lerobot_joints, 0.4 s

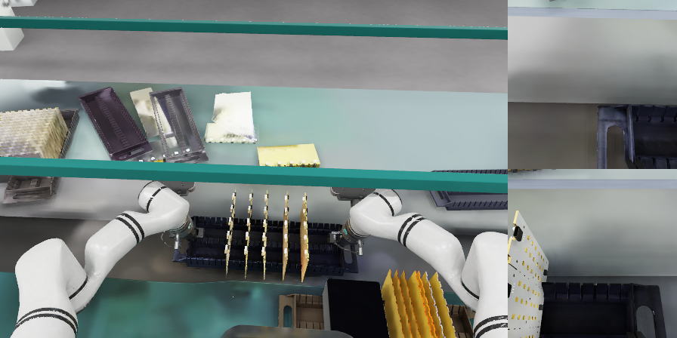R joints 67 90 -139 -47 -112 -57 216, 523 -194 59, 37 0 -93, 2 -100 1, 4. L joints -58 -94 119 51 129 65 -215, 520 209 61, 38 0 -93, 2 -100 1, 4. Camera -26 17 884, 70 3 -71, 5 -100 0
{"right_j1.pos": 66.9, "right_j2.pos": 90.5, "right_j3.pos": -138.6, "right_j4.pos": -47.0, "right_j5.pos": -111.9, "right_j6.pos": -56.7, "right_j7.pos": 215.7, "right_grip.pos": 6, "left_j1.pos": -58.4, "left_j2.pos": -94.1, "left_j3.pos": 118.6, "left_j4.pos": 51.0, "left_j5.pos": 128.9, "left_j6.pos": 64.7, "left_j7.pos": -214.9, "left_grip.pos": 6}

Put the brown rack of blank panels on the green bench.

{"right_j1.pos": 65.0, "right_j2.pos": 91.3, "right_j3.pos": -138.3, "right_j4.pos": -42.8, "right_j5.pos": -110.8, "right_j6.pos": -53.9, "right_j7.pos": 211.2, "right_grip.pos": 0, "left_j1.pos": -60.4, "left_j2.pos": -97.8, "left_j3.pos": 119.7, "left_j4.pos": 47.1, "left_j5.pos": 130.3, "left_j6.pos": 62.8, "left_j7.pos": -215.4, "left_grip.pos": 0}
